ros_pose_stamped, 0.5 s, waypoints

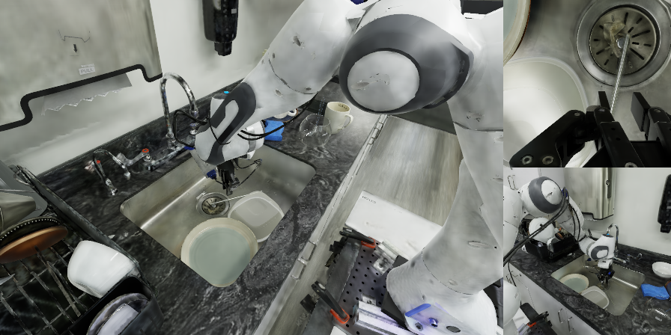R 597 2 -80, -4 2 -100, 90 -44 -4, 29. Camera 214 455 542, 41 -64 -66, -81 -59 7
pose: {position: {x: 0.5970, y: 0.0016, z: -0.0796}, orientation: {x: -0.848, y: -0.530, z: 0.012, w: 0.017}}
gripper: {position: 0.0286}

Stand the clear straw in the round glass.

pose: {position: {x: 0.6089, y: 0.0010, z: -0.1370}, orientation: {x: -0.885, y: -0.466, z: 0.002, w: 0.003}}
gripper: {position: 0.0282}
